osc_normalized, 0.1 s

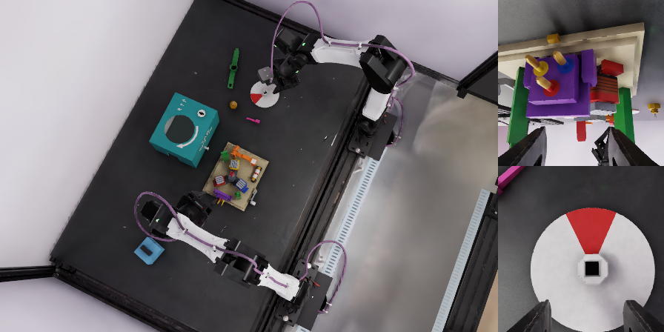R 360 -289 58, 32 39 -86, 76 -65 -1, 40. L 382 167 94, -20 -68 -70, 96 -28 1, 35. Camera 192 275 1369, 9 -20 -98, -90 -43 0

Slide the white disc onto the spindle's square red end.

[-0.003, -0.001, -0.001, -0.001, 0.005, 0.001, 0.08, 0.000, 0.000, 0.000, 0.000, 0.000, 0.000, 0.19]
